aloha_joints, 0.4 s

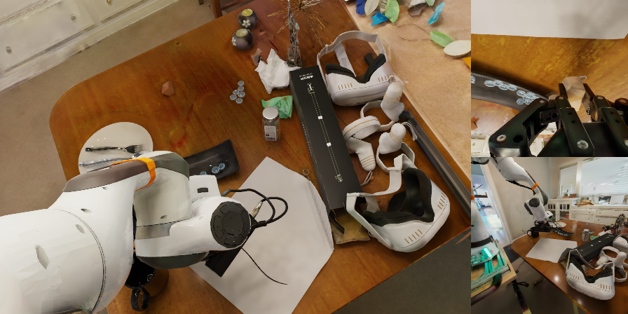R joints 6 13 -25 -141 88 147 -133, 498 -121 69, 46 32 -83, -57 82 0, 24. Camera 128 -244 866, 52 -5 -85, -32 -94 -13
[0.104, 0.222, -0.441, -2.462, 1.536, 2.572, -2.315, 0.27]

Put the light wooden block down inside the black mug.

[0.110, 0.190, -0.450, -2.483, 1.522, 2.574, -2.295, 0.00]
